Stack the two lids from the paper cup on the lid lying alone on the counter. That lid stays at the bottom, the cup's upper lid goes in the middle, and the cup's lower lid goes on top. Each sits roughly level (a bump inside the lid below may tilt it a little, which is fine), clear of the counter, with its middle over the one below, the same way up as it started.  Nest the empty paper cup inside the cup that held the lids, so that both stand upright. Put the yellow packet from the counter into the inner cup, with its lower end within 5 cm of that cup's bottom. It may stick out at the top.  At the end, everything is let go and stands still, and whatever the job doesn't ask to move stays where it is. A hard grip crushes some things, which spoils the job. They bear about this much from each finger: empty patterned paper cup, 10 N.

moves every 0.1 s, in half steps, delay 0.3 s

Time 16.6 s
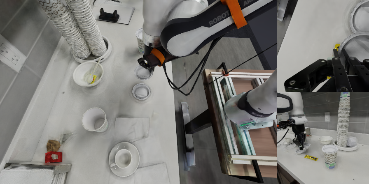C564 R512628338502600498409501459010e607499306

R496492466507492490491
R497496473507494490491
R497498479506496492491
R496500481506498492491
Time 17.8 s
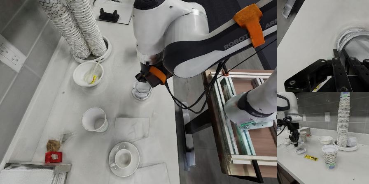C564 R511626323508600504416509446010e607499303

R491504505
R491504505
R493504504
R494504503
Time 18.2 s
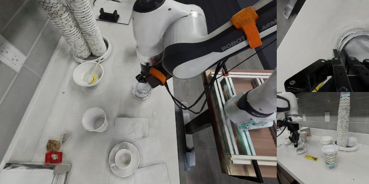C564 R511628323509600504416510446010e606499303

hold
hold
R504498502
R504496502
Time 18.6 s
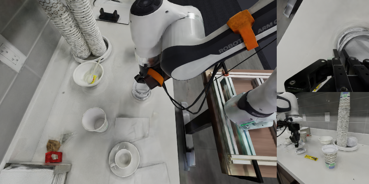C564 R510628323509599505416511447010e604499303

R504496502
R503498500
hold
hold
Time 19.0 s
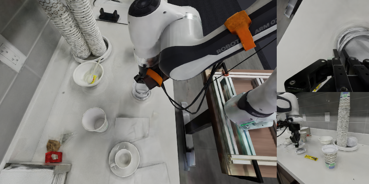C564 R510628323510599506416512447009e603500303

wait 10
R499508501
R496520501498500504491
R496536501
R494548503
R493554501
R490554501
R490548501
R489542502
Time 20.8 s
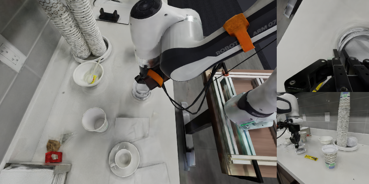C564 R511631323510599505416511447009e603500303

R489534502
R489530502
R489528502
R487526501
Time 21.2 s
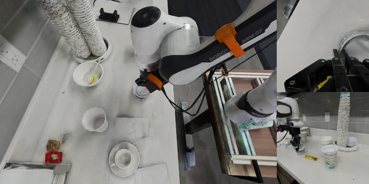C564 R511635323510599505416511447009e600501304

R487522498
R485520495
R483518494
R485516495
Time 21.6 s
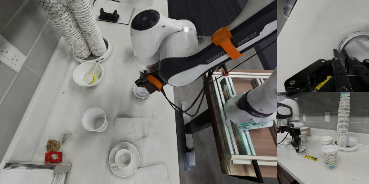C564 R511637323510599505416511447009e599501304

R485516498
R486516499
R486516499
R486516499
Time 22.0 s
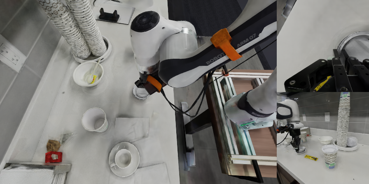C564 R510638323510599505416511447009e598501304

R489514500
R492510500
R494506500
R494500500
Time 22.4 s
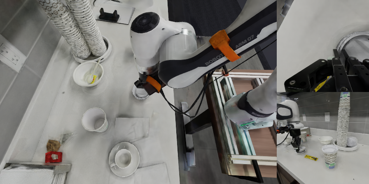C564 R509638322509599505416510447009e598501304

hold
hold
hold
hold
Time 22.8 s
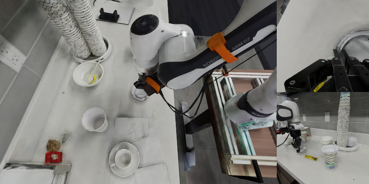C564 R509640322508600505416510447009e597502304

hold
hold
hold
R503500503500500497523
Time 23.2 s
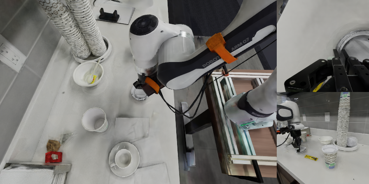C564 R508640322508600505416510447009e596502304

R503500503500500497523
R504500502500500497522
R503498500499500499512
R503498500
hold
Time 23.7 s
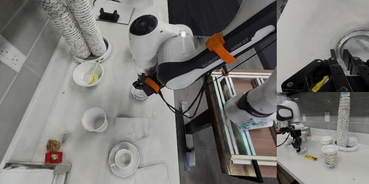C564 R508640322508600505416510447024e596502304

hold
hold
hold
hold
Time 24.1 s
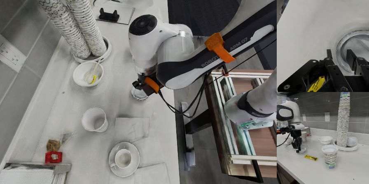C564 R508640323509599505416510447032e596502305

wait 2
R500484500
R500470500
R502442523500518503500
R504418543501534504500
R507408581503560509500
R509410606504576510500
R511420618504588510500
R512432619501594510500
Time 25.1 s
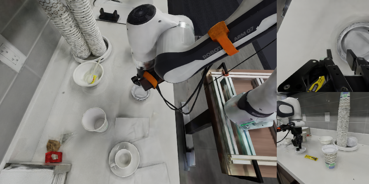C564 R508633326509599505411510455032e599501305

R508438615500598508500
R506442612500600508500
R503442612500600508500
R500442612500600508500
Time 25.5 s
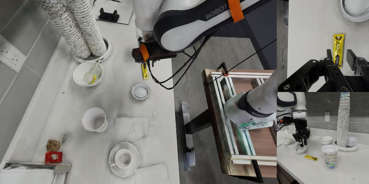C564 R509621345506600503400506496032e605499307

R500442615498598507500
R500442617497594506500
R497460612498580504500
R493478604497568503500
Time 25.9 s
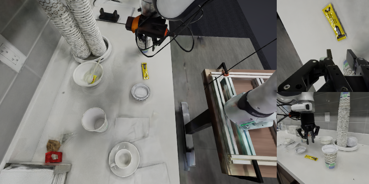C564 R511612363502600501410502544032e606499309

R490506572497546500500
R487528542499530499500
R487530518499518499500
R487524507500510500500
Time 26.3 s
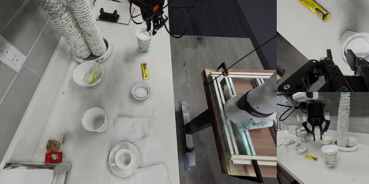C564 R512604379499600500433500574032e606500312

R487512504500508500500
R487506504501506501500
R487504504
R489506502
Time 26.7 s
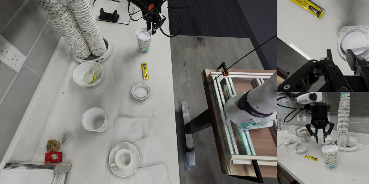C564 R512607382501600499439502579032e602501314

R489506502
R491506503
R493504504
R497502503
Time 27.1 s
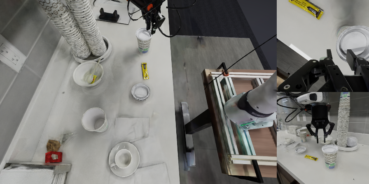C564 R512607382501600499440501580032e602501314

hold
hold
hold
hold
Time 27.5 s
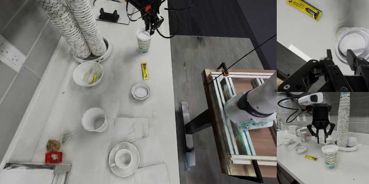C564 R510608382500600499441501581032e601502315

hold
R499510501
R496520504
R496540504
R497556503
R500560500
R504558499
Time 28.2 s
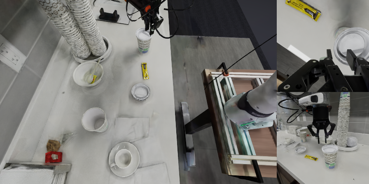C564 R510608383500600499441500581032e601502315

R509544495
R512530492
R512516492
R510508493
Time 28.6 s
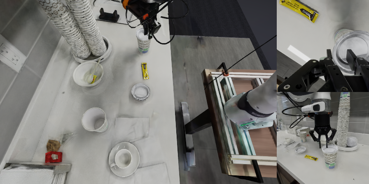C564 R509616384500600500442501582032e597503316

R510504493
R509504492
R510504493499496501468
R510504493499496501468
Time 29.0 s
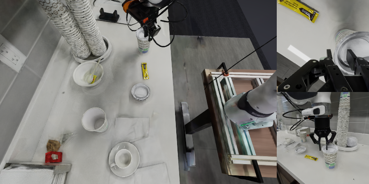C564 R509618384501600500442501582032e596504317

R509502495499496501472
R507500496499498501482
R506498495499498501490
R506498495500498500490
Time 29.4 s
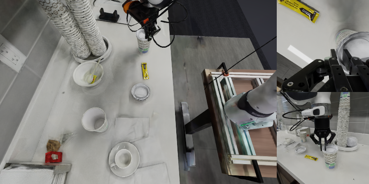C564 R510619383500600499442501581014e596504317

R504500496500500500490
R503500497
hold
hold
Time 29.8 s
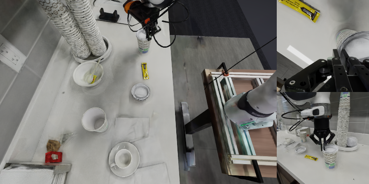C564 R510619383500600499441500581010e597504316

hold
R500488500
R500474500
R496452490500484500491
R495430480500466500491
R489434459500440500491
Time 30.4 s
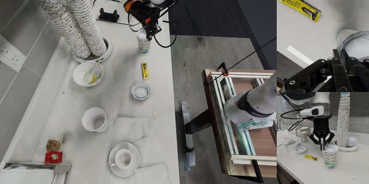C564 R510619383500600499441500581010e597503316

R482446443501420499491
R480468437503408500491
R481486433504402499491
R485498437504400499491
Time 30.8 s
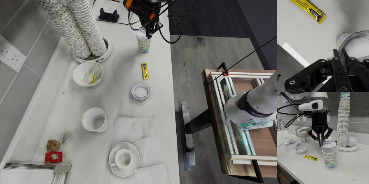C564 R509612379498600498427499569009e601502314

R487500444506398500491
R485500448507398502491
R483498453508398503491
R483498453508398503491
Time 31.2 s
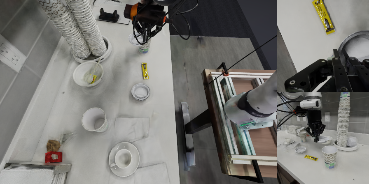C564 R506610369498600497405499533009e603501312

R485498454507396505491
R483498455508396506491
R483498455508398506491
R483496455510398505491
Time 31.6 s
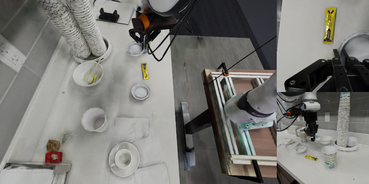C564 R503611360498600497402497481009e603500310

R482496454510398505491
R480496455510398505491
R479496457510398505491
R479498457511398506491
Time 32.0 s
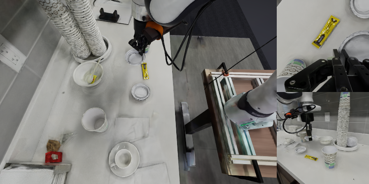C564 R501613351496600498429496430009e604500308

R479498457511398506491
R479500454511398506491
R479500454511398506491
R478502452511398506491
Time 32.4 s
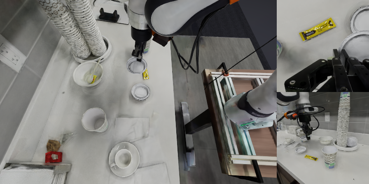C564 R498613343495600498473497404009e604500307

R476502451511398506491
R474508448511398506491
R472512447510398507491
R471522445510400507491
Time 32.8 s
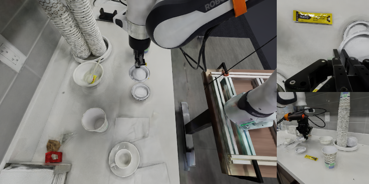C564 R496615336494600499518500402009e604499305

R469530446508402506491
R472540458508414506491
R473548471507426505491
R475544485506450503491
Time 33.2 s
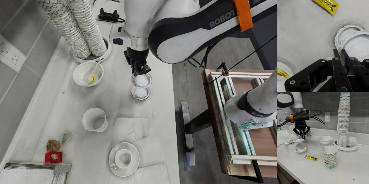C564 R494617327492600500565505424009e604499304

R476540495503468503491
R476524500503482503491
R477512502501490504491
R479502501501496504491
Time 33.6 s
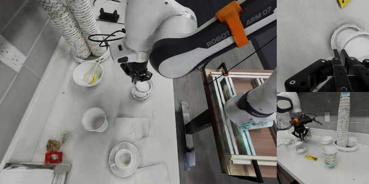C564 R493623321490600500589509456009e601500303

R480498502
R482498501
R482498501
R484500501
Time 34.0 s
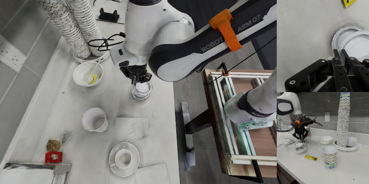C564 R492626321490599500592509462009e599501304

R486500499
R489500500
R490500501
R491500503
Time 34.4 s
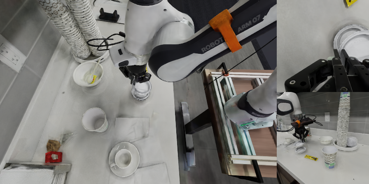C564 R491626321489599500592511462009e599501304

R494500503
hold
hold
hold
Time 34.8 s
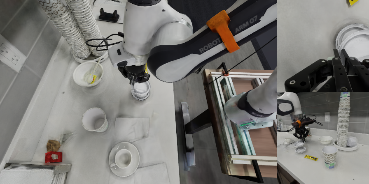C564 R490626321488599500592511462009e598501304

R504498502
R504498502
R504498502
R504498502
R504498502
R504498502
R504498502
R504498502
R504498499
R503498500
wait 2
R499508501496498493491
R494518505493498487491
R491534505493500487491
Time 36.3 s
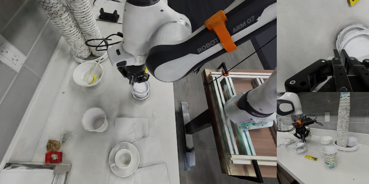C564 R490626321489599500592511462009e598501304

R487548507496500493491
R486550505
R489550502
R486542502
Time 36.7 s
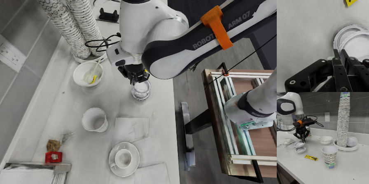C564 R491627321493600498593506463009e597502304

R483536502
R483530502
R483526502
R489520502
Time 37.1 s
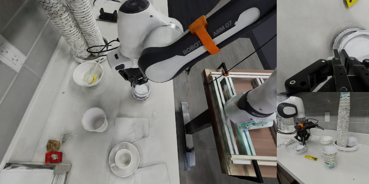C564 R491633321496600497593502463009e592504305

R494516500
R499514499
R504512496
R504512496
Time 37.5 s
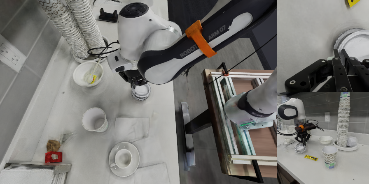C564 R491635321496600497593502463009e591504305

R503512497
R502510496
R500508497
R500508497
R500508497
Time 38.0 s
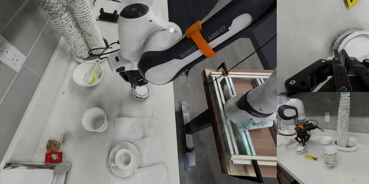C564 R492635321497600497593502463009e591504305

R502508496
R502506496
hold
hold
hold
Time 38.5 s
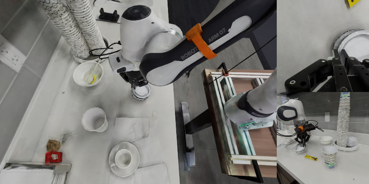C564 R492637321495600497593504462009e591504305

hold
hold
hold
hold
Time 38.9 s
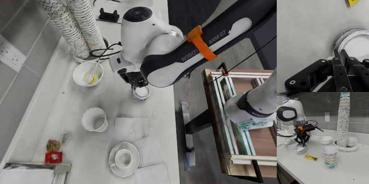C564 R492637321494600497593504463009e591504305

hold
R501498501500500500523
R500498500500500500523
R500498500500500500522
R500498500500500500513
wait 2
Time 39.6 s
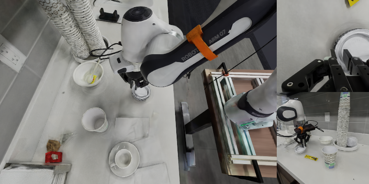C564 R492637321494600497593504462024e591504305

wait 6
R500486500
R500470500
R480450481481500506500
R459434462461500514500
R429438441437500523540
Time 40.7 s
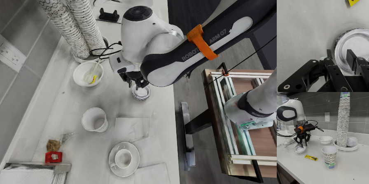C564 R491636321494600497593505463032e591504305

R405448430423500528540
R391466424414498531540
R380482420412498532540
R384500425423498528533
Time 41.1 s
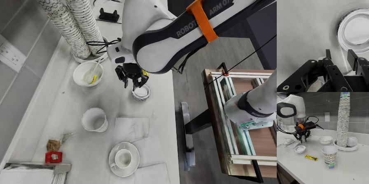C564 R486628314485596477591505460040e593503306

R390514428435496524523
R415522440455496517514
R435524451471496510500
R454518469484496504500
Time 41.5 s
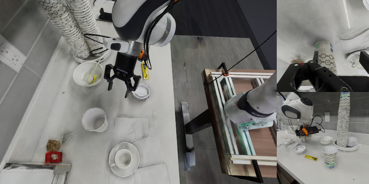C564 R475622304471577443590503457075e589506310

R470508482490496501500
R478502491493496501500
R483502497
R486506497
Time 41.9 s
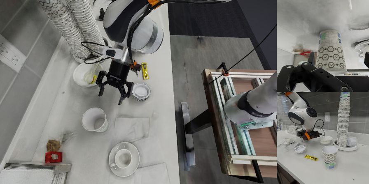C564 R467625296467564431590501457088e580512315

R489508497
R489510497
R492508500
R494506500
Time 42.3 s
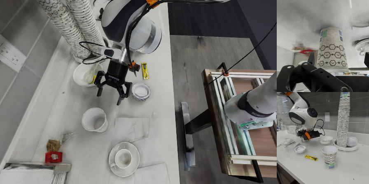C564 R465624296467563430591502458088e580512315

hold
hold
R503496500
R503496500
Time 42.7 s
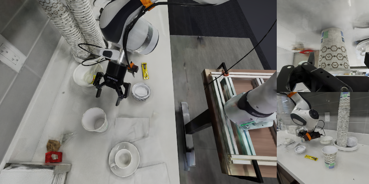C564 R464626295467562428591500459088e578514316

R503496500
R503498500
R504498499
R504498499
R504498499
R506498500
R504498499
R504498499
R506498500
R506498500
R506500500
R506502500
R506502500
hold
